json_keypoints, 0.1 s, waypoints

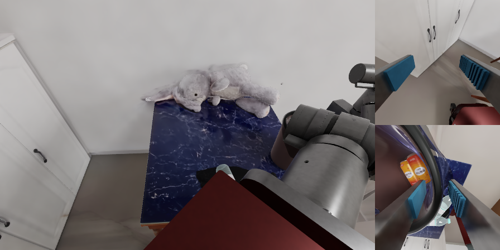R -62 -746 239, 1 0 -100, -86 51 -1, 35. L 461 366 68, 75 -1 -66, 0 -100 1, 74. Base. Head -46 46. Camera 33 -55 784, 48 -51 -72, -72 -70 1
{"right": {"points": [-63.4, -746.5, 358.6, -38.8, -760.4, 238.8, -86.2, -732.5, 238.4]}, "left": {"points": [371.7, 367.3, 147.3, 461.3, 319.3, 68.2, 461.6, 413.3, 67.2]}, "base": [0.0, 0.0, 0.000], "head": [-0.800, 0.798]}

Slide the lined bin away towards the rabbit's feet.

{"right": {"points": [-62.3, -745.4, 356.6, -47.7, -754.3, 236.6, -77.8, -736.9, 236.6]}, "left": {"points": [371.3, 367.6, 147.0, 461.0, 319.6, 67.9, 461.1, 413.6, 66.8]}, "base": [0.0, 0.0, 0.001], "head": [-0.797, 0.798]}
